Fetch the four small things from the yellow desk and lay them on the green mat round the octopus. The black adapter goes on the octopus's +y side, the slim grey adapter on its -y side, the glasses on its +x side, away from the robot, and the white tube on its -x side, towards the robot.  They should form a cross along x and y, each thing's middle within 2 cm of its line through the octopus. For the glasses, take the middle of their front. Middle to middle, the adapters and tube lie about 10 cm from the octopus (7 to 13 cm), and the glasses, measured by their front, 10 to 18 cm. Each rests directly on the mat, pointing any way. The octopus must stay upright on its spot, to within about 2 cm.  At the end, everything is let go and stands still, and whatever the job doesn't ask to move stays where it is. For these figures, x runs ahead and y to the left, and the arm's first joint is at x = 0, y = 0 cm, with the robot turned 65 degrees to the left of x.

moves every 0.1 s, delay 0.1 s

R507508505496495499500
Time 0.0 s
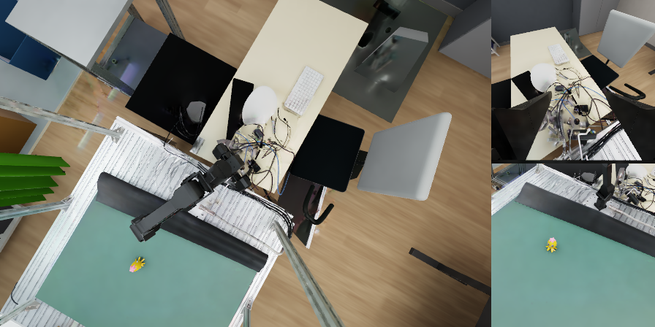C587 R497665262564564543557498418086

R514517509493491498500
R525530516487484495489
R532539521483479494489
R537545524481476493491
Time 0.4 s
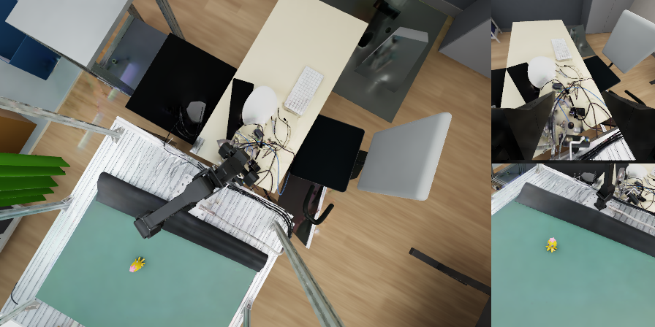C587 R506677268558568546572483433074

R538546525480475493493
R539544525480474492489
R539545524480474492494
R538545524480475492490
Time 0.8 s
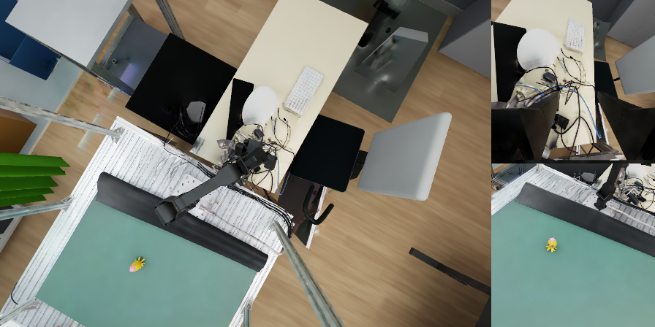C587 R519694276548575546587465465058

R539545525480475493494
R540543525480475492489
R539544524480475492495
R538542524481475493490
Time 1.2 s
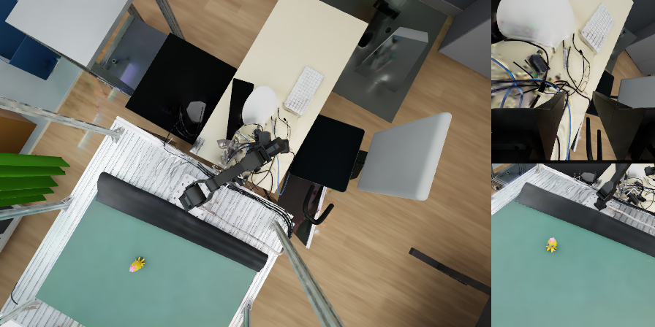C587 R536715287538583540587453514039

R536542523481476493494
R528531518486482494494
R520521512490488496500
R510509505495495498500
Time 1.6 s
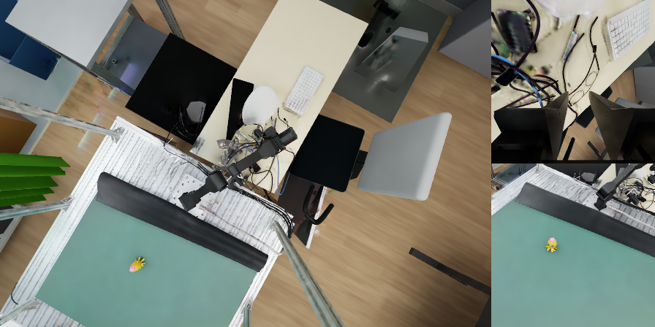C587 R547729294534588533576454546027

R504502501
hold
hold
hold
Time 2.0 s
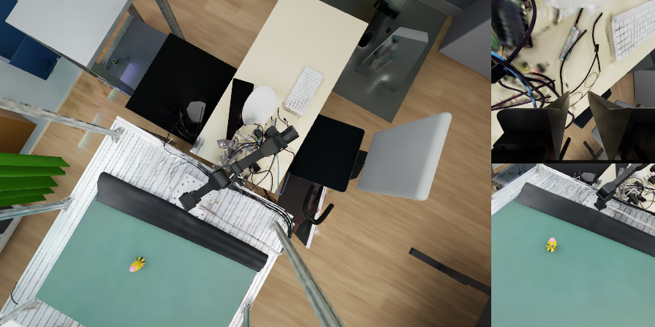C587 R548730294534588532574454548029

R501510495499499503500
R501520490497498505500
R504526494498499504500
R504527501
R505521505
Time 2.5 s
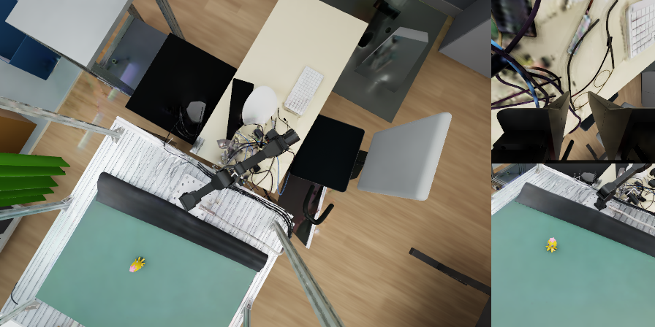C587 R549739292529591530576459550029

R505516506
R504508503500500500471
R501501502500500499471
R500500500500500500486
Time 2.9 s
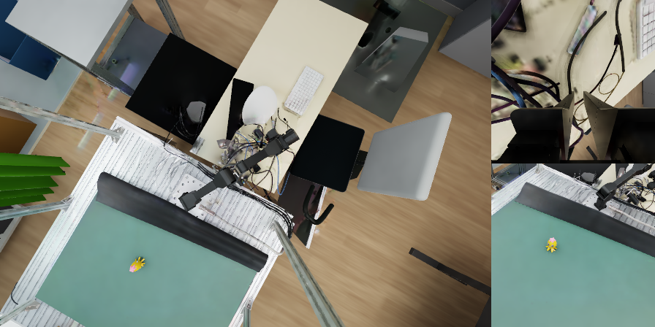C587 R550744293529591531576459551008

hold
hold
hold
R500490499501500499499
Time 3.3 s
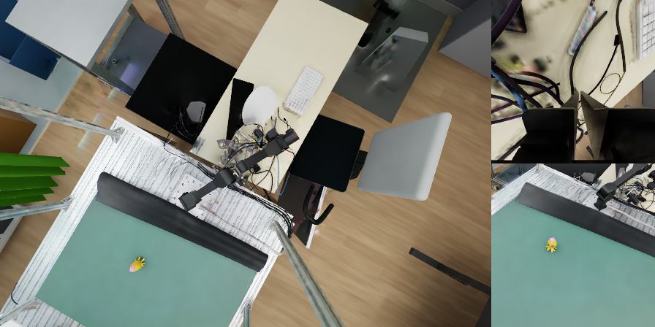C587 R550744293529591531576459551002

R499480500501500498499
R500465497503500498499
R499456494506499498499
R495449485509498501499
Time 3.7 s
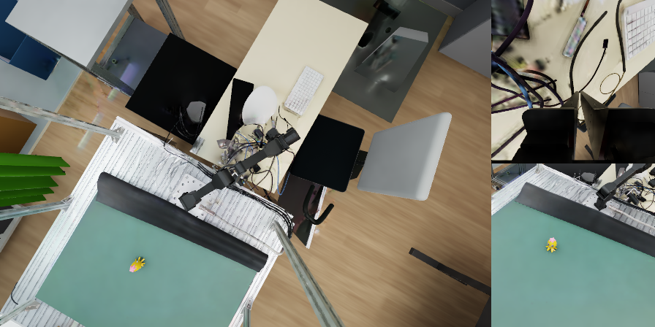C587 R550734293531589533575456549002

R491445478511498503499
R478455468508500506499
R467466462505502508499
R457483459500503511499
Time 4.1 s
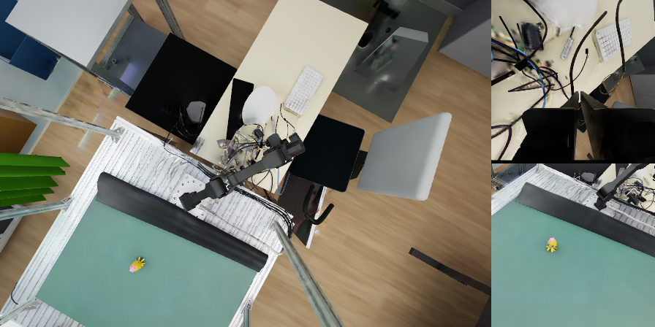C587 R545715283526586544577454544002

R454492457497504512499
R455496459495505511499
R457497462495504510499
R468498472497503508499
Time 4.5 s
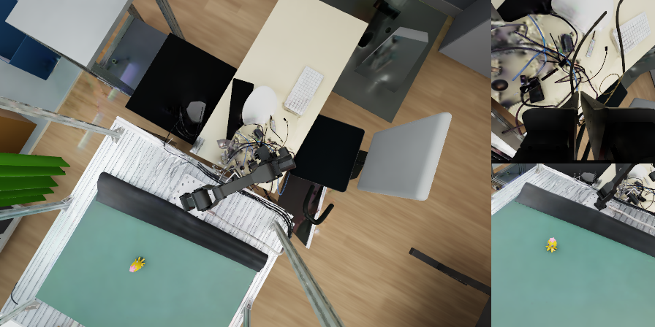C587 R524710265514591539587470540002

R478498480498502506499
R490499490
R496499497
hold
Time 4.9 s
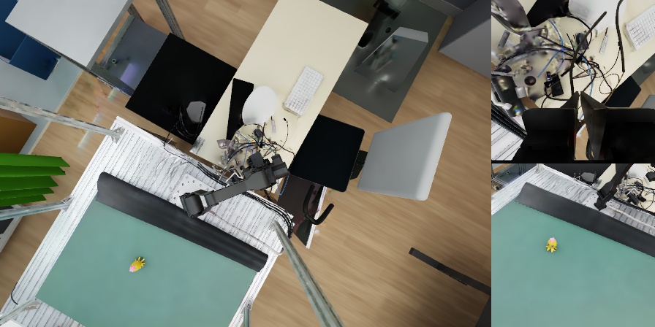C587 R519709260510593537589476538002

hold
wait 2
R497500488500503499499
R493500477500505499499
R486501456500512500499
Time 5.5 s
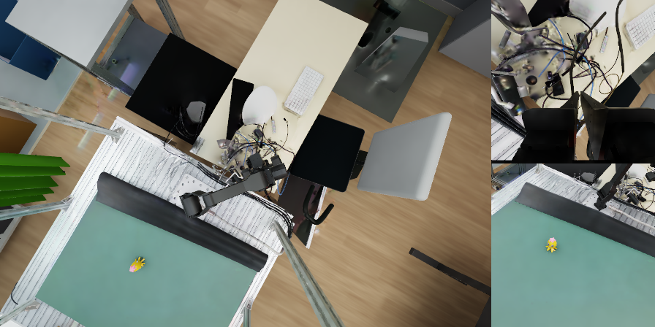C587 R517709256512592537590475536002

R480502442499516501499
R474503431499522501499
R471502428499526501499
R468502428500530501499
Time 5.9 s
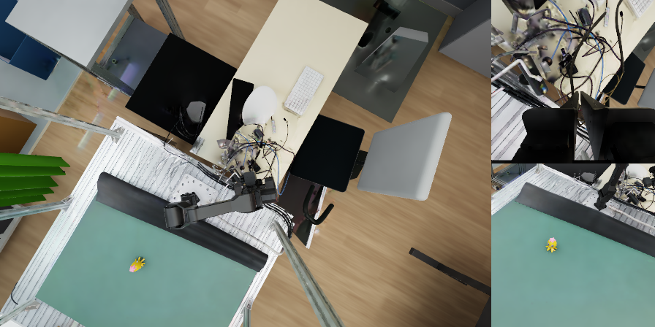C587 R507709230521593531597476509002

R466501428500533502499
R465500433499535502499
R465501437499535502499
R465501444500535501499
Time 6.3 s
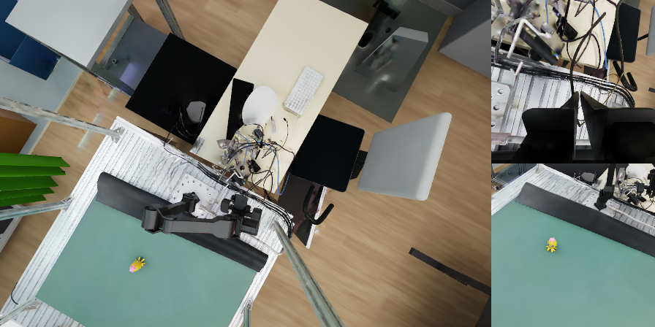C587 R494709204530594517590477464002

R465501447500536501499
R465500451500536502499
R465500454500535502499
R464500457500535501499
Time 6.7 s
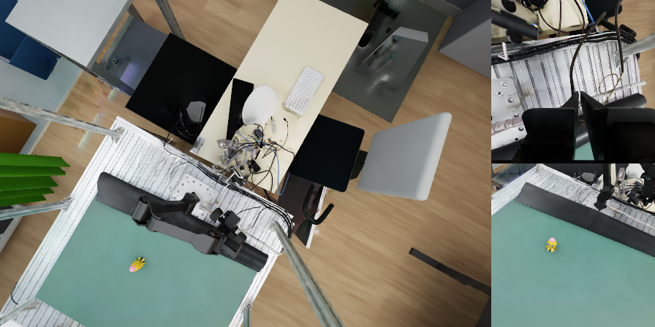C587 R482709186533594503567478429002

R464500460500535501499
R463500462500536500499
R462499463500536500499
R460500466500535500499
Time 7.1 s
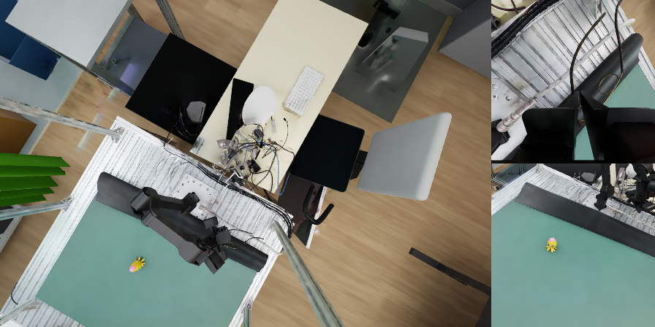C587 R467708170529595486526479406002

R459499466500535500499
R457499469500535499499
R457498470499536499499
R454499473499536500499
